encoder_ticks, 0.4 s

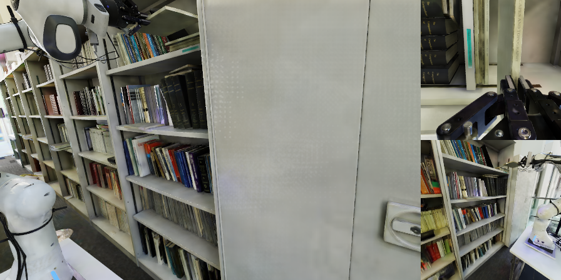R joints 8 -52 -23 -124 9 165 64, 406 -210 883, 100 -9 3, -2 2 100, 10. Camera -116 -828 621, 78 58 -22, 58 -81 -9
2142,1457,1782,641,2151,3924,2771,10

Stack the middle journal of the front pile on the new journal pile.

2181,1464,1760,669,2162,3903,2759,0
